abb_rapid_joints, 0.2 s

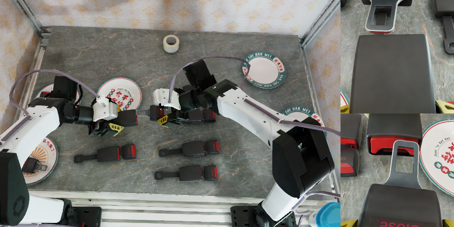R joints 31 107 75 -27 -44 -56, 312 22 135, -5 79 -61, 99 13 8, 54. L joints 0 91 52 -36 55 74, 292 152 120, 11 -83 -55, -99 -12 -1, 49. Camera 3 8 839, 40 -2 -92, -1 -100 2
T_ROB_R: MoveAbsJ [31.1,106.6,74.7,-27.5,-44.1,-56.4], vmax, fine, tool0;
T_ROB_R: g_MoveTo 53.7;
T_ROB_L: MoveAbsJ [0.3,91.0,52.4,-35.7,55.1,73.5], vmax, fine, tool0;
T_ROB_L: g_MoveTo 48.5;

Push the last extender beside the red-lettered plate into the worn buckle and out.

T_ROB_R: MoveAbsJ [31.7,107.1,72.6,-26.8,-43.4,-54.9], vmax, fine, tool0;
T_ROB_R: g_MoveTo 12.8;
T_ROB_L: g_MoveTo 5.3;
